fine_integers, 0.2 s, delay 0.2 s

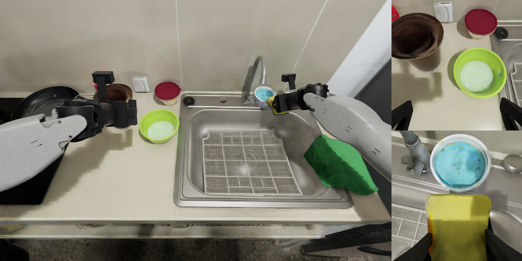R 723 -294 121, 60 13 -79, 22 -98 1, 48. L 540 281 277, 73 -2 -69, -1 -100 1, 90. Base. Head 0 54. Camera 160 60 712, 58 -1 -81, 0 -100 1
72319,-29438,12083,-28964,-3213,-9955,4783,53970,28077,27688,28724,-100,12371,8954,0,0,0,1,9431

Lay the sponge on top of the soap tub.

77525,-28459,13098,-28876,-3123,-10143,412,53942,28051,27673,28716,-102,12371,8940,2,0,0,1,9428
